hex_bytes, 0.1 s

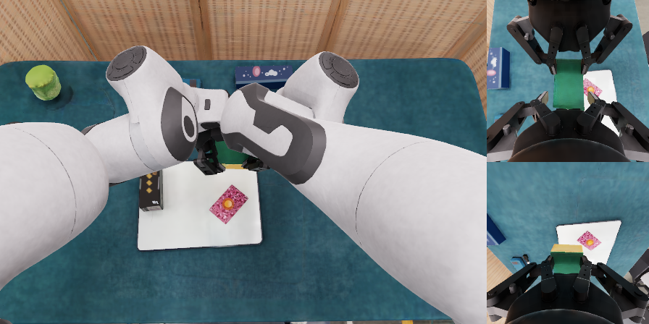R 18 718 308, -38 93 0, -2 0 -100, 50. L -41 718 311, 37 93 -1, -3 0 -100, 85. Camera 857, 1 93 37, 100 -1 0

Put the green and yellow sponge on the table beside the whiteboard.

8338187FD800800800E157C48007A3800800800004
